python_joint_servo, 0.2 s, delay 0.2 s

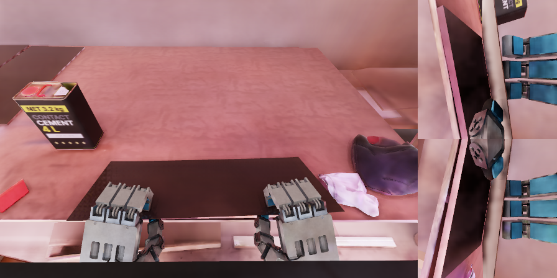R joints 109 -81 -8 79 -116 -95 -75, 359 -152 105, 75 10 -65, -64 38 -67, 9, tips -98 -71 132, -85 -90 120, -59 -104 114, -34 -119 110. L joints -95 -88 12 91 129 -91 97, 351 146 105, 76 -4 -65, 61 37 70, 6, tips -98 73 130, -83 90 116, -55 100 109, -29 113 99. Torso joints 455. Base. Head 0 47. Camera 128 1 603, 68 -1 -73, -1 -100 1
right.servo_j([1.898, -1.422, -0.146, 1.376, -2.023, -1.662, -1.314])
right.gripper.move(0.009)
right.move_thumb(-0.098, -0.071, 0.132)
right.move_index(-0.085, -0.090, 0.120)
right.move_middle(-0.059, -0.104, 0.114)
right.move_ring(-0.034, -0.119, 0.110)
left.servo_j([-1.655, -1.531, 0.202, 1.582, 2.253, -1.583, 1.690])
left.gripper.move(0.006)
left.move_thumb(-0.098, 0.073, 0.130)
left.move_index(-0.083, 0.090, 0.116)
left.move_middle(-0.055, 0.100, 0.109)
left.move_ring(-0.029, 0.113, 0.099)
torso.move(0.455)
base.move(0.000, 0.000, 0.000)
head.move(0.000, 0.820)

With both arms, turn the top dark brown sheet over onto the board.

right.servo_j([1.905, -1.421, -0.140, 1.393, -2.019, -1.651, -1.320])
right.gripper.move(0.000)
right.move_index(-0.084, -0.089, 0.119)
right.move_middle(-0.057, -0.100, 0.110)
right.move_ring(-0.028, -0.106, 0.093)
left.servo_j([-1.663, -1.530, 0.196, 1.604, 2.246, -1.569, 1.707])
left.gripper.move(0.000)
left.move_thumb(-0.099, 0.073, 0.131)
left.move_index(-0.083, 0.089, 0.116)
left.move_ring(-0.024, 0.102, 0.079)
head.move(0.000, 0.817)
